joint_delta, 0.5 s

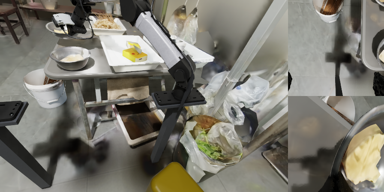R joints 40 149 137 -39 -8 -82, 483 125 89, 39 50 -77, 69 40 61, 3. L joints 13 77 98 -85 6 10, 271 358 312, 45 0 -90, 2 -100 1, 94. Camera -334 -31 342, 71 -28 -64, -26 -96 13

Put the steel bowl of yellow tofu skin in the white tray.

R505404522428555586497 L500500500500500500501
